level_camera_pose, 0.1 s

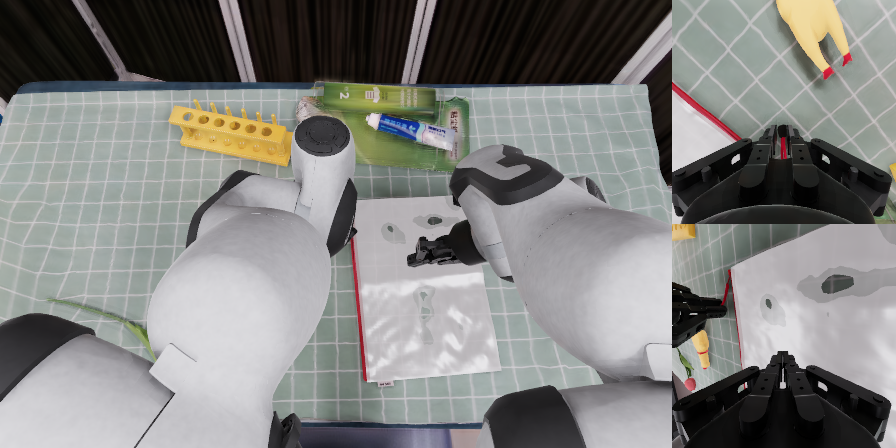R 149 817 249, -59 81 0, 81 59 2, 1. L -19 823 313, -1 100 0, -75 0 66, 13. Camera 845, 0 93 36, 100 0 0
R537704312441581500581559502001 L495706328499600500425500566013

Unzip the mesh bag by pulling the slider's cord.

R537705311441581499581559501000 L495706326499600501425499566000
